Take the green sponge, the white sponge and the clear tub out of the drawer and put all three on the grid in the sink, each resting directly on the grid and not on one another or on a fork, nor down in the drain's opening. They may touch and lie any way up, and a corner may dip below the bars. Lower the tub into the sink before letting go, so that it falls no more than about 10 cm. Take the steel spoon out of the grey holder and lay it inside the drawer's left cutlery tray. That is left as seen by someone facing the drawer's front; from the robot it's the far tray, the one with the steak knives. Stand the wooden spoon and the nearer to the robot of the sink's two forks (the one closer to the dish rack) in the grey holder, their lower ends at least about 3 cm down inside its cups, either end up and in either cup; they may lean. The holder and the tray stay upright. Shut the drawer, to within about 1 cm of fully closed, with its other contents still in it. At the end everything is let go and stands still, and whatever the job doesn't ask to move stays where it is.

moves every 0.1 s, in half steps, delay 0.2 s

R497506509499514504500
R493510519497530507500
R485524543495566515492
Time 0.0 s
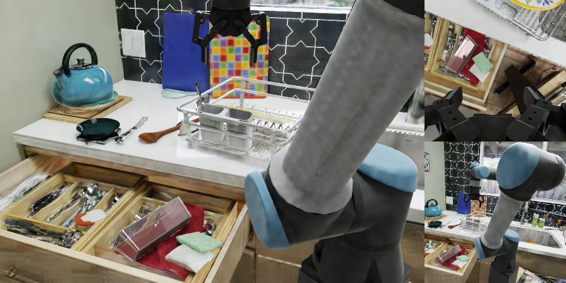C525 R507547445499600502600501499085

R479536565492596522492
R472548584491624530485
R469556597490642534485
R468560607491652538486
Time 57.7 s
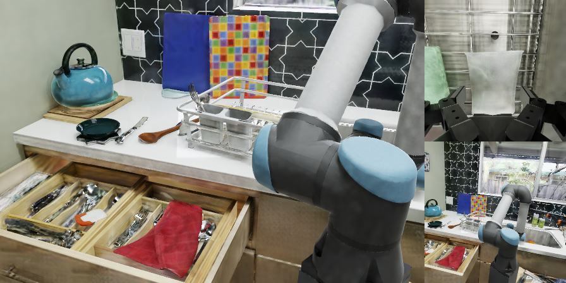C525 R599673485494600497465494406076

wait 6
R498478500
R498458502
R496404509499498496495
R493356516499498492495
R488314524498496488484
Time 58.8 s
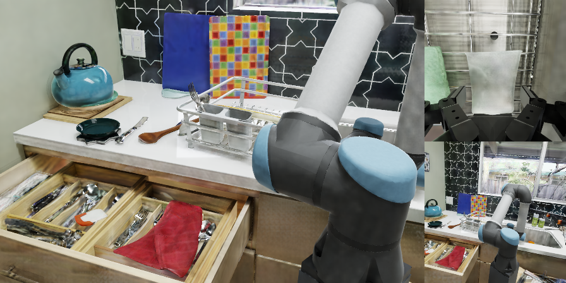C525 R599670484493600496465494407076

R485288529497494484484
R482272534498492480478
R478266536498492478478
R473262541500490478479
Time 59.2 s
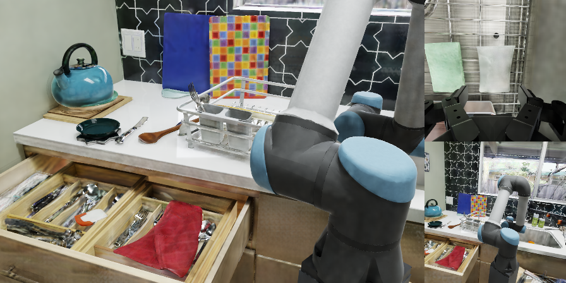C525 R598649487498600495467495406060

R469260544500490476480
R458262546502488475489
R445264546502486475491
R423272548506484477500
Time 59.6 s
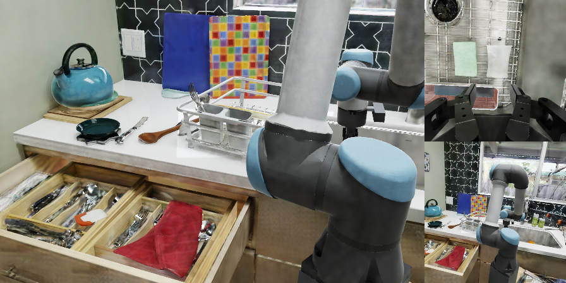C525 R594621492508600494470497405040

R403280550508480476500
R373302549513476479500
R346322550515474481500
R320354551516468485500
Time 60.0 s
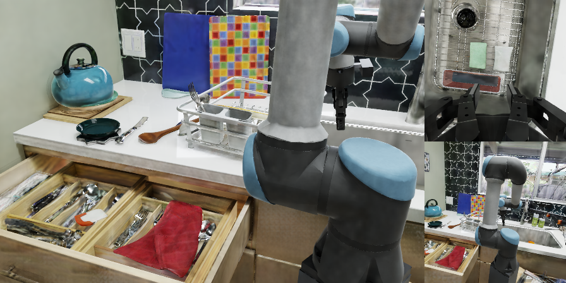C525 R585595498518598497477501403039

R300380550516464489500
R286408553513460492500
R276430554511458494500
R271450558507454495500
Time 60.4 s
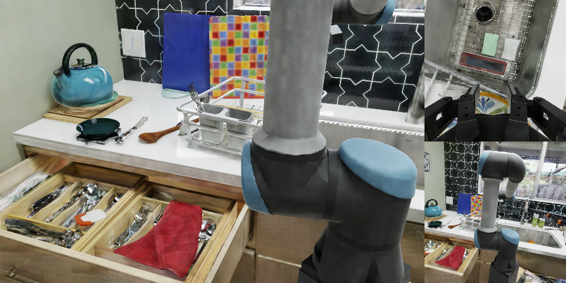C525 R563578504523597505491507401039

R267466560505452495500
R265482563502452498500
R263492563500450498500
R263502563495450497500
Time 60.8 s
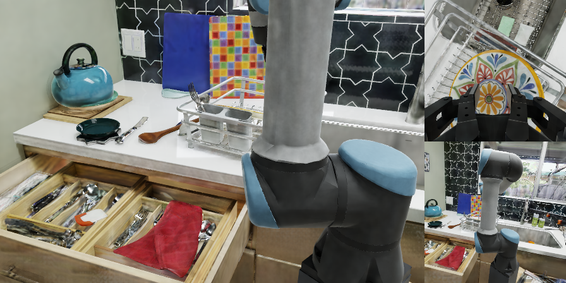C525 R536573511524596512510510401039

R263510563495448497500
R263522563493446497500
R265532563493446495500
R269550560493444495500
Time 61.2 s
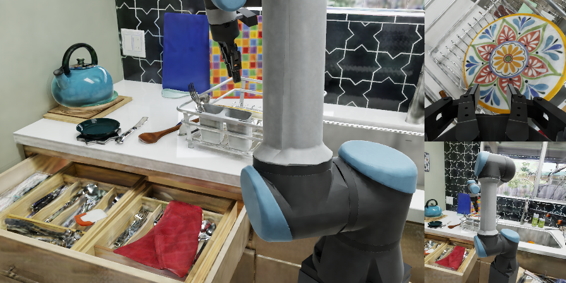C525 R508573519522596515531508405039

R273566557493444495500
R288596552493444493500
R303624546493444493500
R344650536493452493500
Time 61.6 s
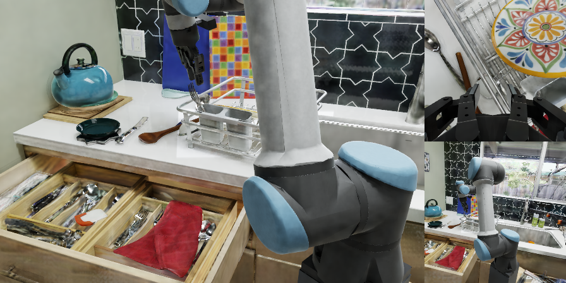C525 R481580526520597517552504415039

R381668528495458495500
R426648517497472496500
R459624511498482498500
R481582506500490498500
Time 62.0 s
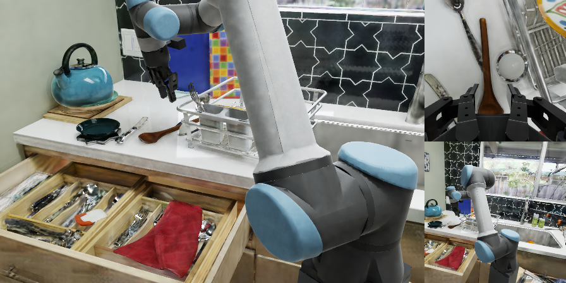C525 R463598530519597518568500426039

R490552502500494498500
R494530501
R496516501
R498510500
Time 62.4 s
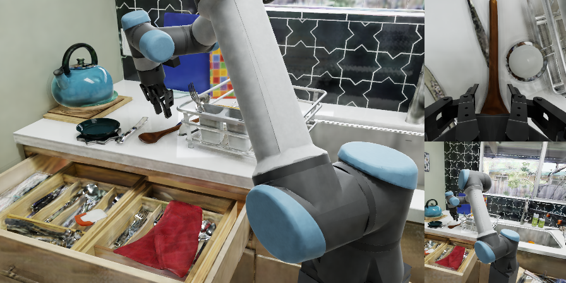C525 R461607531519596518571500429039

R498506498
R498504498
hold
hold
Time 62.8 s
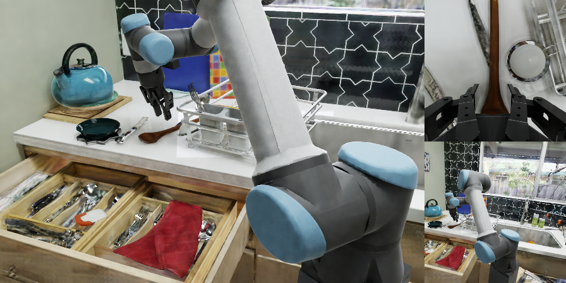C525 R461608531519596518571499430039

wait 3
R502514502501500496500
R503528506501502494500
R505548507502502489500
R506562509502502489500
R506560509503502491495
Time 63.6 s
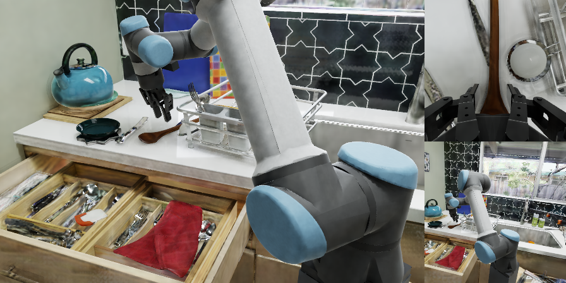C525 R461611531521596519571498430039

R506556509503502493495
R503538508502500498495
R501524506
R501514504
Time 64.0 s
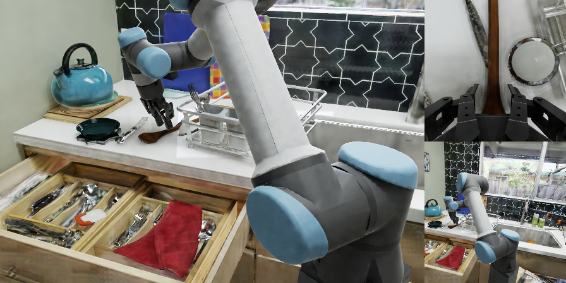C525 R462618532525595519570496429034

R500506502
hold
hold
hold
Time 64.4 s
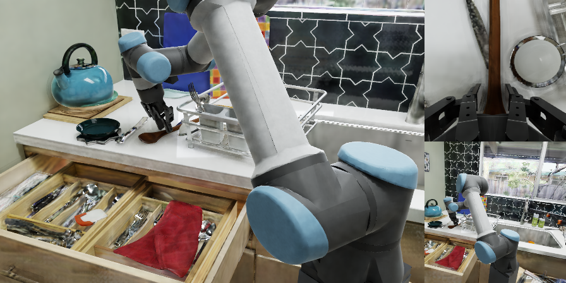C525 R462619532525595519571496429034

R502502502
R502504502
R502506502
R502506500
R502508500
R500508500
R500508500
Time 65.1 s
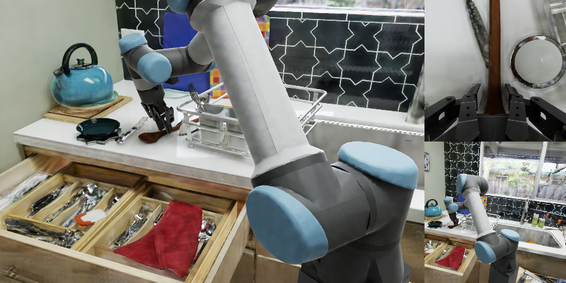C525 R462620532524595519571496429034

R500506500
R500506502
R502506502
R500500500
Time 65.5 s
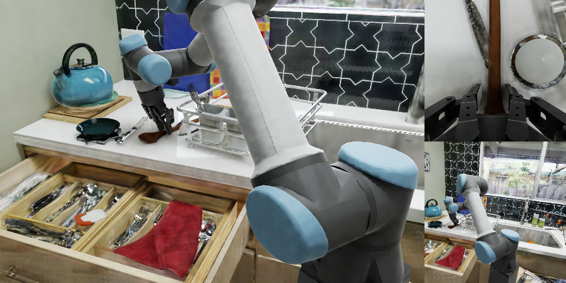C525 R462621532524595519571496429034

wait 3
R500498500
R500494500
R500494500500500500466
R500494500500500500466
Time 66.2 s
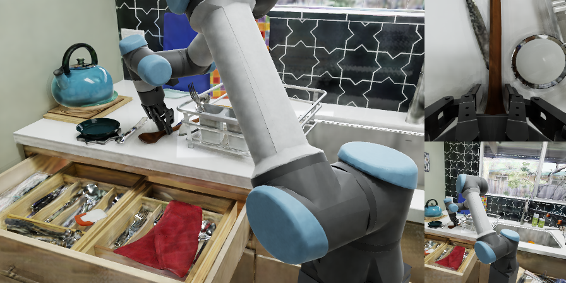C525 R462621532524595520571497429034

R500496500500500500466
R500494500
R500494500500500500479
R500492498500500500479
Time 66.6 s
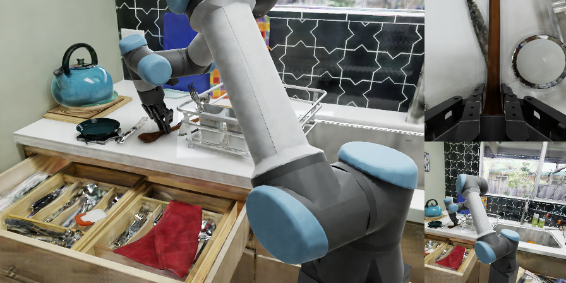C525 R462621533524595520571497429021

R500492498500500500479
R500492498
R500492498
R500492498
R500492500
R500492500
R500494500
hold
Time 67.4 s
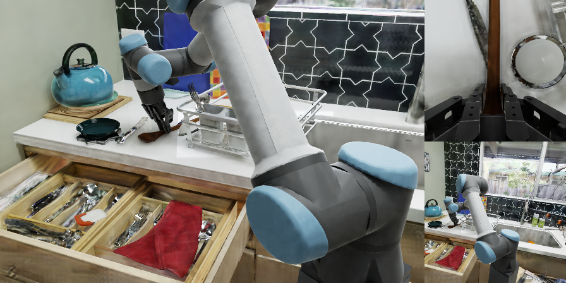C525 R462620532524595520571497429021

hold
hold
hold
hold
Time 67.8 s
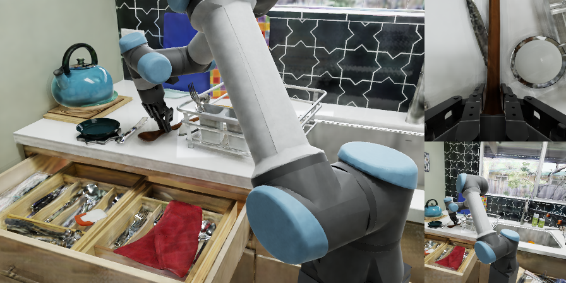C525 R462620532524595520571497429021

R498482500495500505490
R496464499490500510490
R497434494485498517490
R498410490484494521490
R502376479484490525490
R505350469485486527490
R512322451489480528490
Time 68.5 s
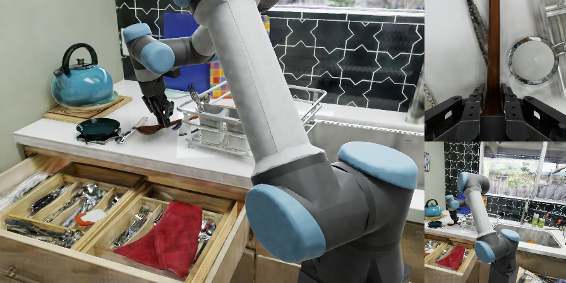C525 R462612531517598514572497431021

R517304436491476530490
R528294420491478530490
R539290410489480530490
R555294399480494534490
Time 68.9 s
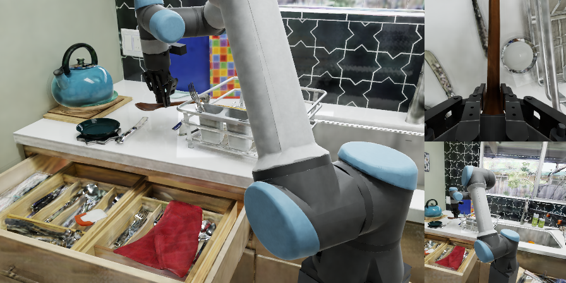C525 R463590525504599510577503437021

R568298392472506536490
R589310384457524542490
R604322378446540548490
R615340374435554558490
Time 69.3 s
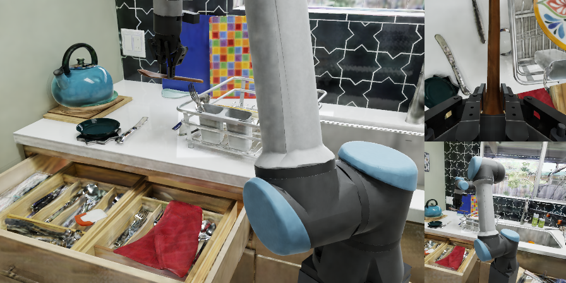C525 R470565513490599501578509438021

R623354372429566566490
R624380378428572576490
R626400386431574581490
R622432401447570587490
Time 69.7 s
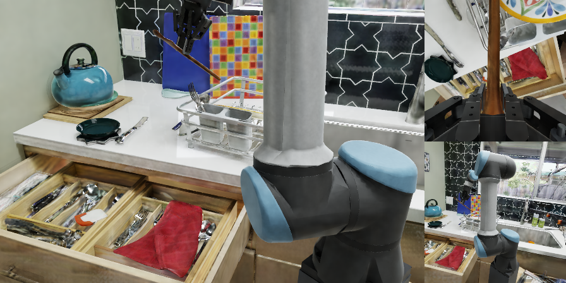C525 R484546498464591480559506420021

R621456415461566588490
R600476437477554575490
R581492455489544561490
R554498474495528540490
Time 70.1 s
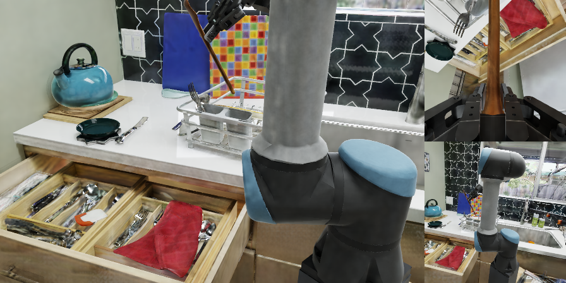C525 R499538485429566477533502406021

R532500486498518523490
R517502493498510513490
R508500497499504506490
R504500499
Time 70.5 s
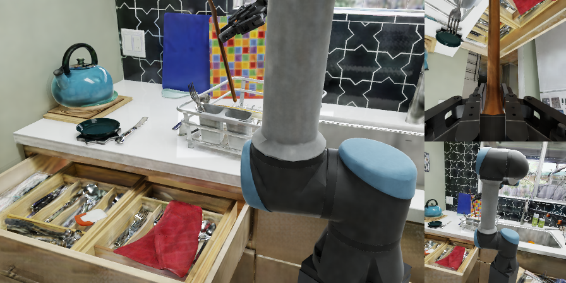C525 R505538482417554485521505402021

hold
hold
hold
hold
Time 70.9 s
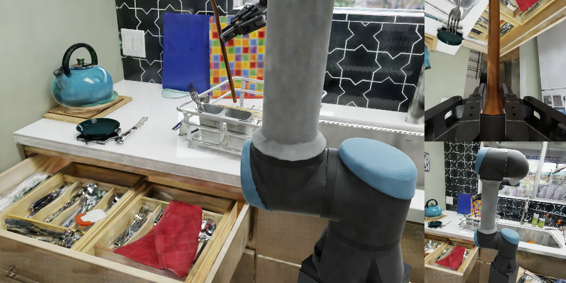C525 R505538482416553485520505402021

hold
R506522501500500502490
R511540502501498504490
R519576505
R526604508503498506490
R528624511
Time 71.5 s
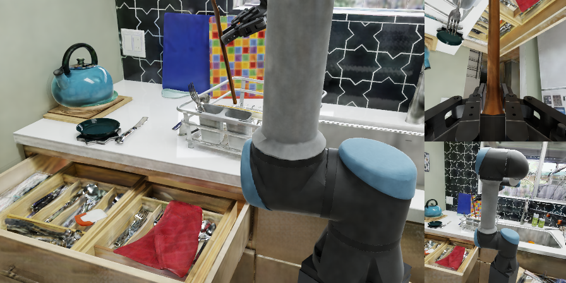C525 R506541482416552485520505402021

R531636513
R528624511
R524612510
R519592507
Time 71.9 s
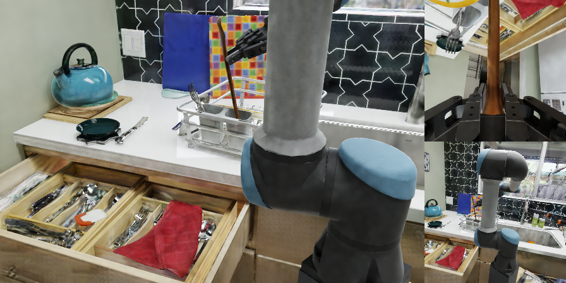C525 R510555484415550485521507402021

R517576505
R513552504500500498525
R509534503500500498525
R504520501500500498525
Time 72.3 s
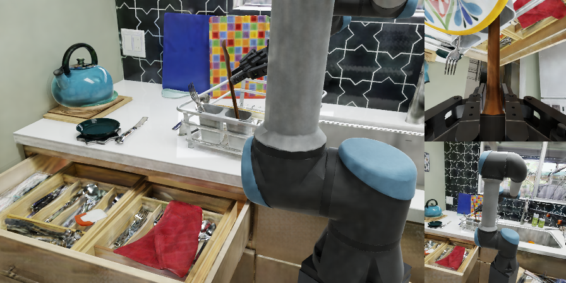C525 R512566484415550485521507402021

R502512500500500500525
R502506500500500500517
R500504500
hold
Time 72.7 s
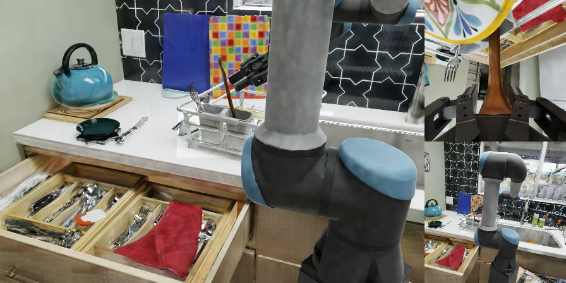C525 R512568485415550485521507402046

hold
hold
hold
hold
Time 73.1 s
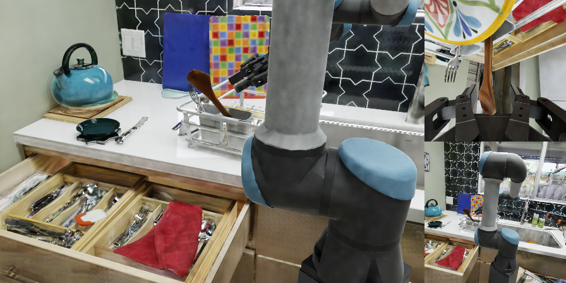C525 R513568485415550485521507402046

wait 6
R518488499500500498500
R535478500497498494500
R552464485494490477500
R565450468493484461500
R556448441491472437500
R544450419489462419500
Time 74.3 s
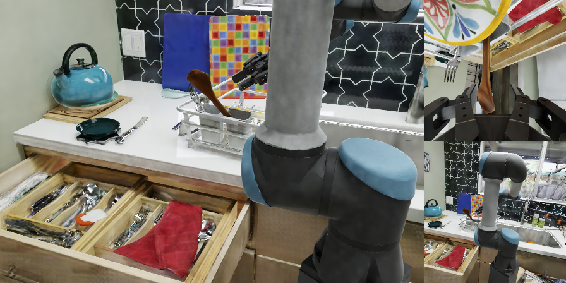C525 R516566483418554482523503403046

R518460397493454406489
R496470385498448399489
R455492374508442397477
R423508367514438398477
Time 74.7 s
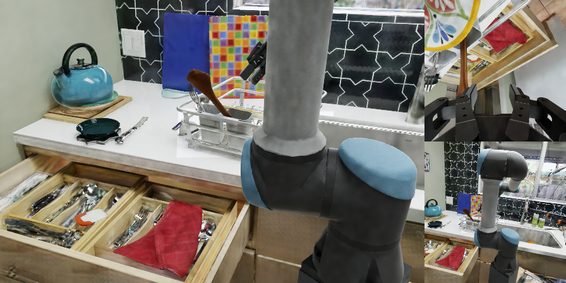C525 R520562473444576467538488408046

R388528366524438408474
R364544366530440417475
R347556371532442429476
R335566375534446439477
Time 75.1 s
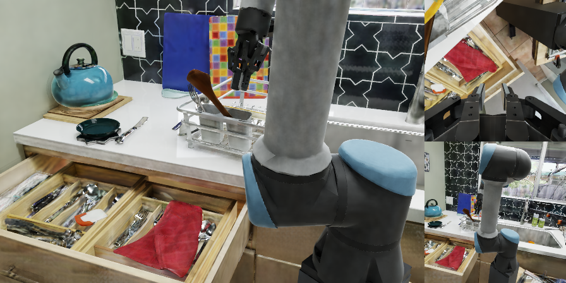C525 R510564456490592462553473420023

R326572379536450449489
R320578382535454455490
R317582387536456461500
R315586389536458465500
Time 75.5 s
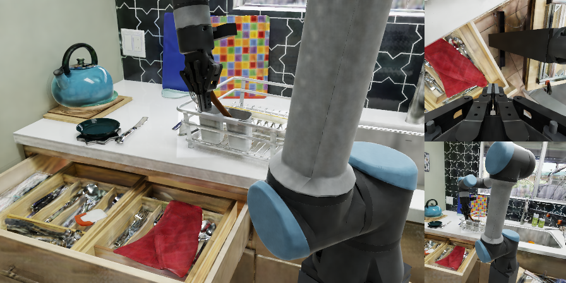C525 R490572442521595476563468429001

R314590393539458469500
R313592396541458470499
R311598400544458474499
R312602402544458476499
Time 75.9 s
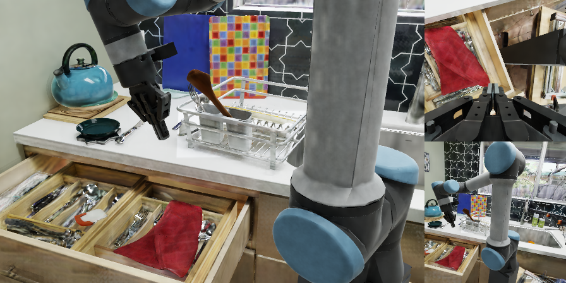C525 R468582429538592495570468436001

R313608408547458479499
R313614410549458481499
R314622418552460487499
R315628421557460490499
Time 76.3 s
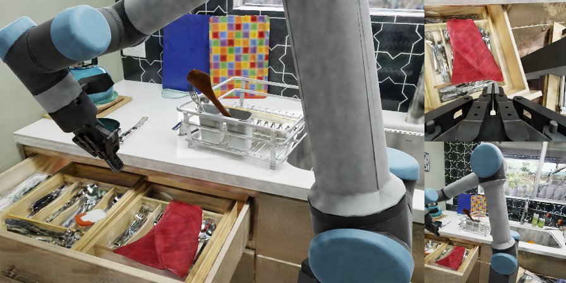C525 R446595417546587520577472444001

R321640431560462495499
R324648438563462499499
R333658451563464503499
R338668460564466505499
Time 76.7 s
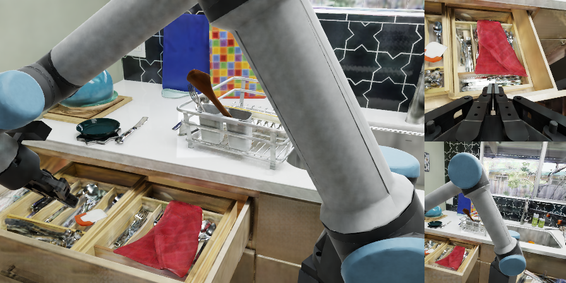C525 R425610409544576547585480451001

R360670478558470508499
R382672497552474509499
R419644511538482507499
R449614521527488505499
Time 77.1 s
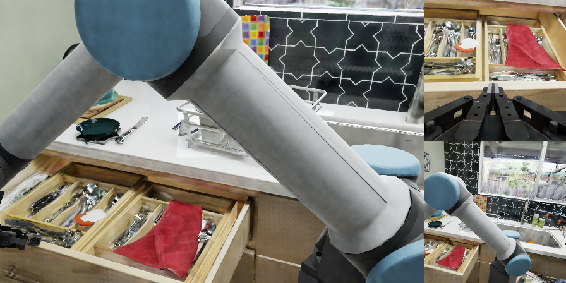C525 R406630405535562570591493460001

R473576519515494503499
R486544515509496503499
R492524510
R495512507
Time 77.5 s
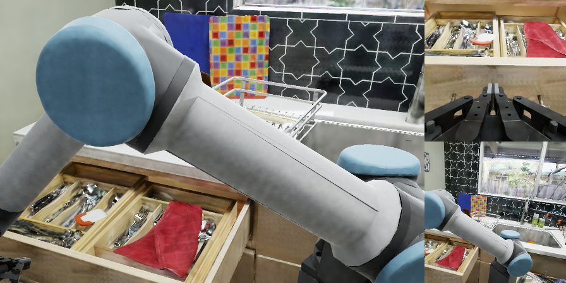C525 R400643407530555578593499464001

R497506505
R497502505
R498500502
R498500502
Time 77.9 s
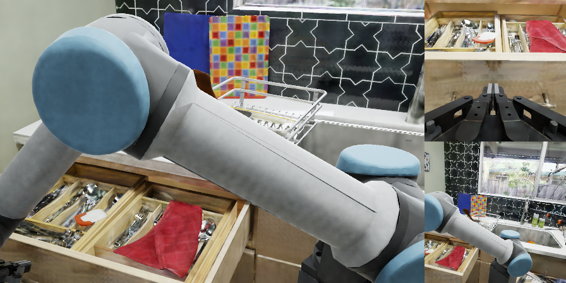C525 R400645407530554579594500465001

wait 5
R503500506
R506500513
R507500519
R510500523
R511498526
